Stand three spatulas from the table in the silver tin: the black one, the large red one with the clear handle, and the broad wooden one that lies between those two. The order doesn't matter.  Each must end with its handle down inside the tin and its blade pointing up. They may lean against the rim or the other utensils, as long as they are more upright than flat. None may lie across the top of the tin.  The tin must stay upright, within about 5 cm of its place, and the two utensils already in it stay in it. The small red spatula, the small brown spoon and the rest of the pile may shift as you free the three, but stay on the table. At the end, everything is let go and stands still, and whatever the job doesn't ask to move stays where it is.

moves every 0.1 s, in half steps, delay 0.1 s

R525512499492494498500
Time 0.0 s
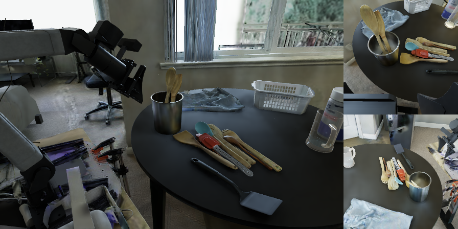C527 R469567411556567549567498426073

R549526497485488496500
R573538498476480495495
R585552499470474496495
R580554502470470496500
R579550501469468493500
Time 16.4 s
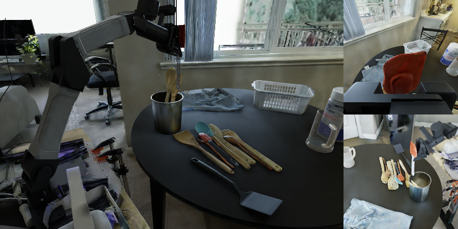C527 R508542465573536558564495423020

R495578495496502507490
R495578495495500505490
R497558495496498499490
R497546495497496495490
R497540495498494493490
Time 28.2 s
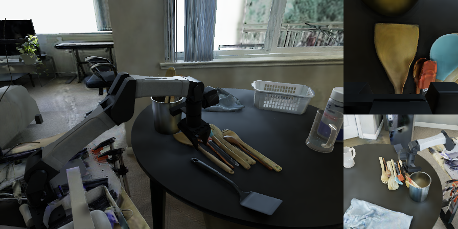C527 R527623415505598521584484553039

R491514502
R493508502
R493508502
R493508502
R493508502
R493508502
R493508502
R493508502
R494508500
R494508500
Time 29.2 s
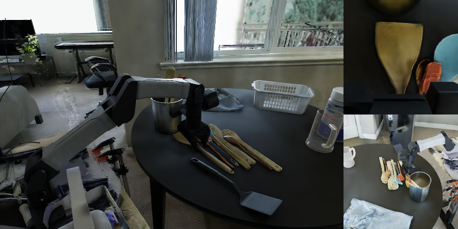C527 R527624415504598520583485554039

R494508500
R494508500
R494508500499502502461
R494508500499502502461
R503504505502502499475
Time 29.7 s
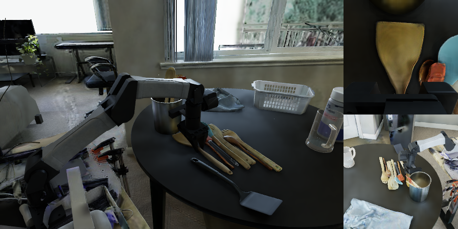C527 R525625414502598518583488554023

R508504509505502497480
R507504510505502497480
R507504510505502497480
R508504509
R508504509
R508504509
R508504509
R508504509
R508504509
R508504509
R508504509
R508504509
R508504509
R508504509
R508504509
R508504509
R515478504506504493490
R523452498510504488490
R532414488514508481490
R543378481519512476490
R537346481533518478490
R536352483531518480490
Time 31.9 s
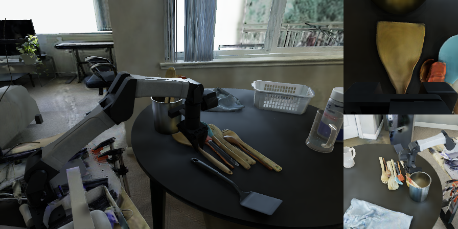C527 R525623413503598520584486553021

R526336482540524482490
R510334488547526488490
R495330495554528494490
R487322501557530495490
R489356501545524494490
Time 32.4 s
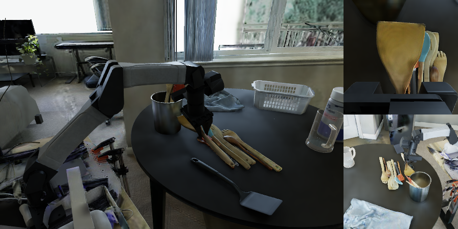C527 R528603411511592538589474538021

R482356505545524496490
R475354514547524497490
R472342517552528498490
R469324520557532495490
R482348513548526493490
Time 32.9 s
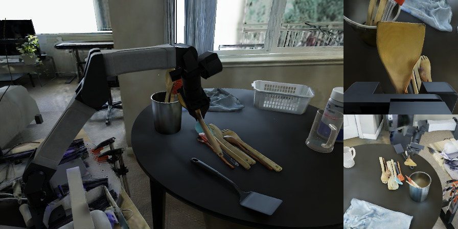C527 R523586413515582556594471518021

R481344517548524493490
R478346527550526493490
R468342532554530499490
R458330544559530498490
R471350535548522493490
